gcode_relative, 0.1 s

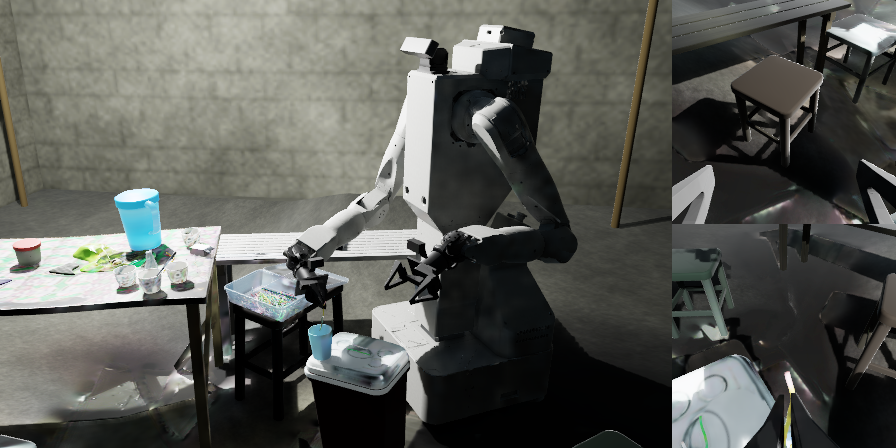R 515 189 533, -12 93 -33, 99 13 2, 4. L 395 452 678, 88 27 -38, 30 -96 0, 89. Camera 979 1657 1347, -30 -89 -34, -95 32 0

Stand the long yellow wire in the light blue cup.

T1 G91 G1 X0.2 Y-0.7 Z-10.7 A0.0 B0.0 C0.0 S1.6
